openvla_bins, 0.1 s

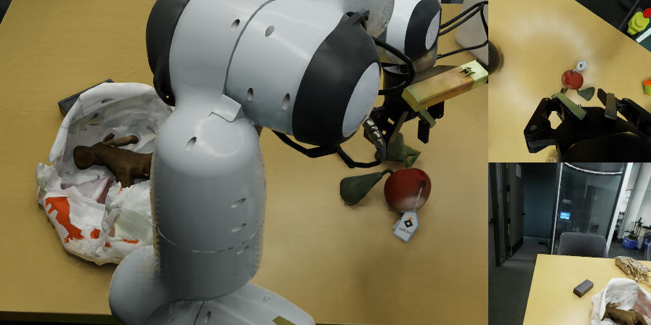R 273 -25 1157, 10 80 60, -89 34 -31, 81. Camera 967, 0 -68 -73

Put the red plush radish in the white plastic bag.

127 128 128 128 128 128 236
